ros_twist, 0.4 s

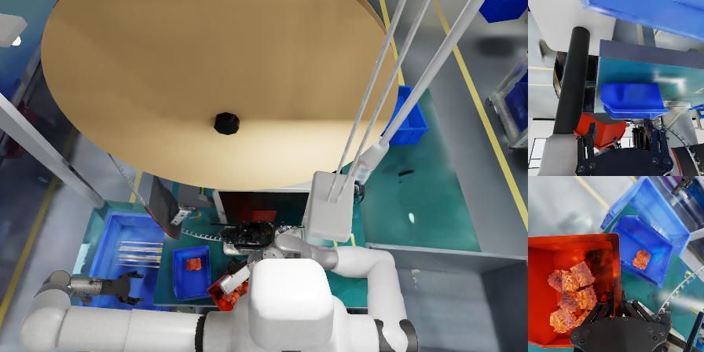R 197 185 408, -10 63 -77, 72 58 39, 7. L 153 485 385, 11 -69 -72, 97 22 -6, 72. Camera -36 45 1550, 47 2 -88, 2 -100 -1

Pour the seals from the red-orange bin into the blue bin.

right_twist: {linear: {x: -0.032, y: 0.023, z: 0.001}, angular: {x: -0.07, y: -0.45, z: 0.87}}
right_gripper: {position: 0.000}
left_twist: {linear: {x: 0.000, y: 0.000, z: 0.000}, angular: {x: 0.00, y: 0.00, z: 0.00}}
left_gripper: {position: 0.072}
